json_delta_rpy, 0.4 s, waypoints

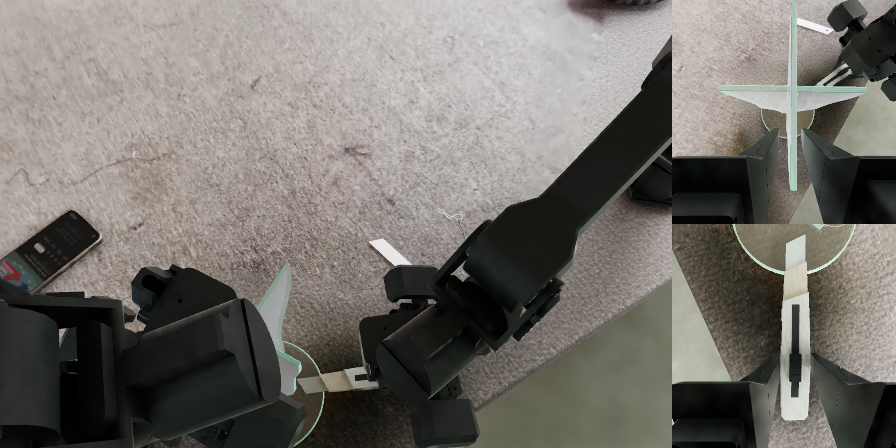R -53 12 29, 13 28 -95, 93 -38 1, 24. L -14 191 190, 23 -36 -91, -84 -53 -1, 21. Camera -185 172 664, 46 -26 -85, -49 -87 0

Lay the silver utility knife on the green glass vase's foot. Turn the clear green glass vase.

{"right": {"position": {"x": 2.3, "y": 10.2, "z": -1.1}, "rotation": {"roll": 0.2, "pitch": 0.0, "yaw": -0.3}, "grip": 0.00}, "left": {"grip": 0.25}}
